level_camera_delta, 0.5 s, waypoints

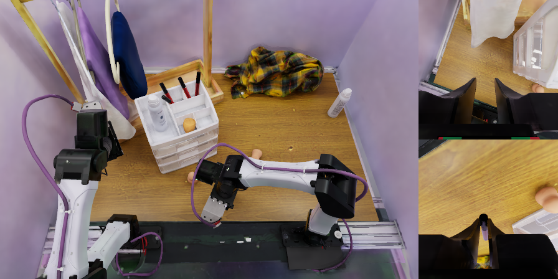R 58 885 310, -8 100 3, -92 -8 39, 12. L -295 695 365, -27 71 66, 93 0 38, 32. Camera 958, 0 87 50, 100 0 0

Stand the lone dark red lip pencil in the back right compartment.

R489349570479557554488 L500500500500500500499
